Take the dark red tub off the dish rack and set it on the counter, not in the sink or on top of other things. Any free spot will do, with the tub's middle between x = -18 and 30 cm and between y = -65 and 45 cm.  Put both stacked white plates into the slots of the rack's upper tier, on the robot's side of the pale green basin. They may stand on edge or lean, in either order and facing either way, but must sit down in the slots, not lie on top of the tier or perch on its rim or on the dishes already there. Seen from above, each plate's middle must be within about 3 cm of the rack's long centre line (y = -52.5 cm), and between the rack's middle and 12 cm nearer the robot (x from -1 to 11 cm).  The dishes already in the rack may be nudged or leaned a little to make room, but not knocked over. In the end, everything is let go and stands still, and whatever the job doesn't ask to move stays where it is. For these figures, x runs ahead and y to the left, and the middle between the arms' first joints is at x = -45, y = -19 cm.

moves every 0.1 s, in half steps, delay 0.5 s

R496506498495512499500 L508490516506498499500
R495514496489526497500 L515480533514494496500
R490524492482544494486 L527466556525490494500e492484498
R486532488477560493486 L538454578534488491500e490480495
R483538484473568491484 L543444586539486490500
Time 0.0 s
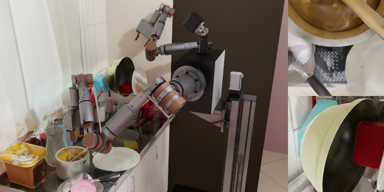C520 R495607815452585521580552470072e512603752 L418685606500600498537502593072e444662556

R482540483470574490487 L546438594541484491500
R481540484470576490483 L546446598542488488500e505512523
R482540485470576490486 L546454603543490490500e511520522
R483538484473572491485 L548476602540494492500
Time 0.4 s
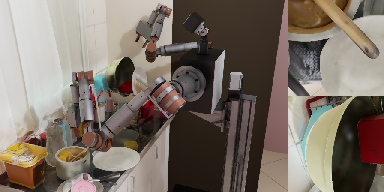C520 R493611813462590524565544438060e512606750 L423679616505599515529484594072e444662558

R484536486473570491488 L549492611541498491500
R484544486474564492484 L547500607539500490500
R486550485477558493487 L545500604537500491500
R491566485485536495490 L550500608540500492500e643592708
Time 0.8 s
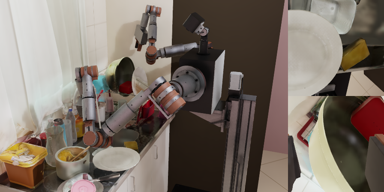C520 R489619809482597518518522404037e512609749 L433666638509588546516453587072e446666564

R492580486493514497493e503544475 L555498617542500493500e702570773
R495580484496506498495e507548470 L562496633548498487500e666546649
R501576483 L555498625543500490500e606544527
R514558484499500498496 L534518606531500493500
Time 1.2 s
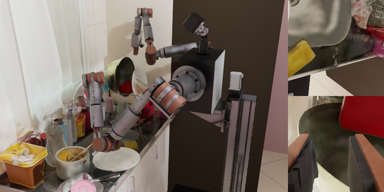C520 R485628806494600505468503405016e512611751 L442666661513570570512429569072e460679581

R523540484 L525522602526502493500
R523522491 L521524607526502493500e544520492
R523510495e503528505 L519526612526500493500e529520482
R500506516499500503500e495522526 L519532612523500495500
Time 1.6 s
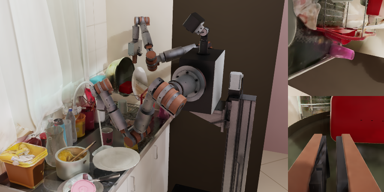C520 R484644803495600503462501408003e513619747 L451665686514544589508410543072e488691612

R479506539502500503500 L519530612523500495500
R473512544502500503500 L520524614521502499500e497494511
R470522547 L523526615515504502500e471490506
R482542532 L521524604511502507500
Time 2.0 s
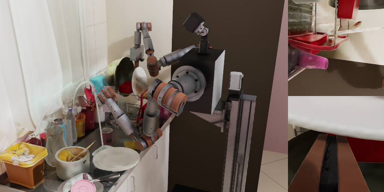C520 R489649800495600502462500408000e513625745 L455671710516525596505403524072e500696613

R497558518 L522520597509502506500
R503562512 L517512574508502505500e463480513
R504560507e509560511 L511508549507502503500e454488498
R503546505e509554515 L509506523
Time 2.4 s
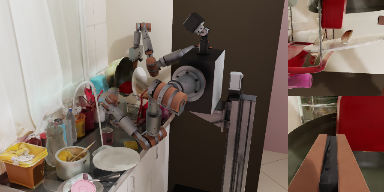C520 R483651810492600504462500407000e513628750 L459678735518510598505401509072e502695616

R504532507 L501500506
R504518502 L501496502e480500486
R503506501 L501494502e480500486
hold
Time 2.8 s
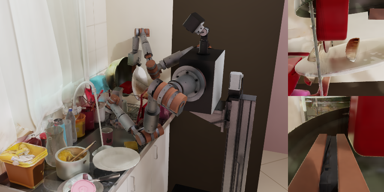C520 R482664812492600503462500407000e513634753 L462681751518504598509400502072e497692619

hold
hold
hold
hold
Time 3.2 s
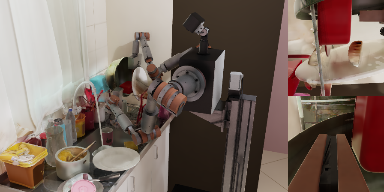C520 R482667813493600503462500407000e514640754 L462682752519504598509400503072e493691618

hold
hold
R500510500501500502500 L500500504499500498460
R500518500 L504500510499500498460
R501532497499500503500 L506500522499502498460e466488498
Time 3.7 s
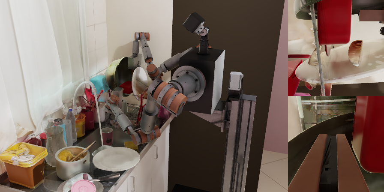C520 R482668813493600503462500407000e514640754 L463681752519504598509400502072e493691618

R501544497e516550504 L507500531498502497464e455480499
R500544496501498502500e519556507 L511502533497502495480
R498540497502498503500 L509500537497502495500
R492530491503496505500 L510498539498502497500e468472517
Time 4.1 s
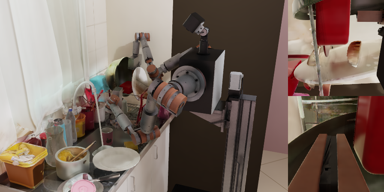C520 R483669814492600504462501408000e515642754 L463681753519504598508400502037e491690618

R489524486503496505500 L509496537498500497500e462470514
R491518485500496504500e515538509 L509498534498502497500
R492514486e516542518 L510500531
R494512494504496502500 L508498525499500498500e479474515
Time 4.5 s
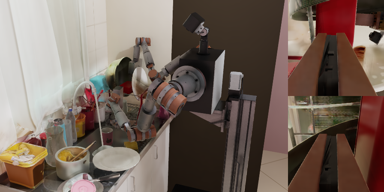C520 R482678813489599504463500407000e518650754 L464681760520505598505400505000e485686620

R495510491 L505498520e471476506
R495506491 L506500517
R497504495499498503500e510524520 L505502516
Re509528527 L505500511
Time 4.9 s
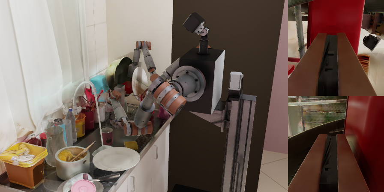C520 R480682810485599505465500406000e520656752 L466681768521506598502400506000e481681625

R502502503 L501500506e478484499
L501494502e467482492
L499492498
Re505512516 L500486500
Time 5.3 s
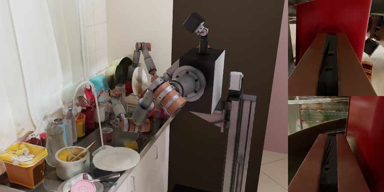C520 R478683808483598506466499406000e522659753 L467681772521506598502400506000e478676627

Re505514520 L500484500
L500488500
L500492500e476484496
Le479486496
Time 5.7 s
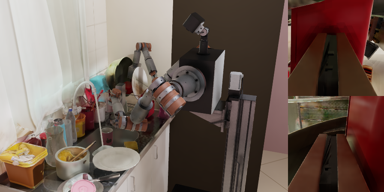C520 R479683809483598506466500406000e523662756 L467680773520506598501400506000e475674627

hold
hold
hold
hold
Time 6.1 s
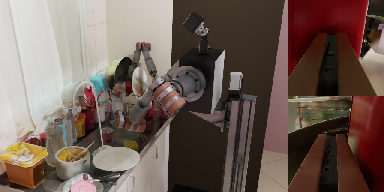C520 R478683809483598506467500406000e524663758 L467677773520506598501400506000e473673626

hold
R498500497 L498500497
R498500492 L499500494
R495500484 L496502486
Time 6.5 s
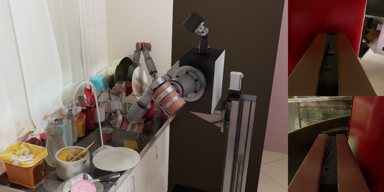C520 R478683809483598506467500406000e524663757 L467677773520506598501400506000e470672625

R494500478 L493502481
R492500475 L491502477
R492500475e506508499 L491502477e473496474
R494500478e508512505 L491504482e476496480
R495502484 L492506484
R495502489 L497508483500500500540
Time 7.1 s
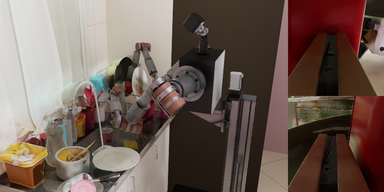C520 R478683806483598506466500406000e524664756 L466677770520506598502400506000e468672623

R497500495 L498512485500500500540
L496508474502500503540
Re502508515 L493504462503498505532
Re503510517 L495504456502498508519
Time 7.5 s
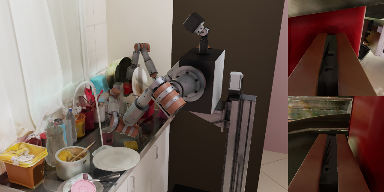C520 R476683802482598506466500406000e525665755 L464677766520506598502400506000e465673618

L495504454502500508500
L495502465503500505500
L495502480
L496502490
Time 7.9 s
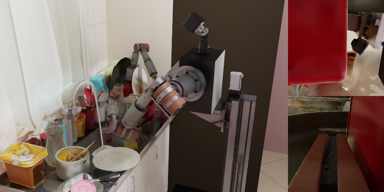C520 R475683800482598505467499405000e525665755 L464678761520504598504400504068e463675613

L498502497
hold
hold
hold
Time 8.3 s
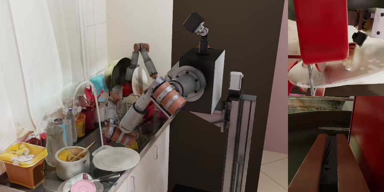C520 R475683800482598506467500406000e525665756 L463678754519504598508400502072e461677606

L501504509
L503506517499500498500
L505510532497500495495
L507512542497502495495
L508506544498502497500
L506506541500500496500
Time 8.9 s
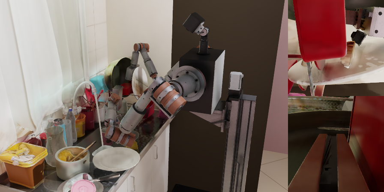C520 R475683800482598506467500405000e526666756 L462679754519504598509400502072e462678606

L508502533
L504498526
L503498517500500500495
L502498508500500500495
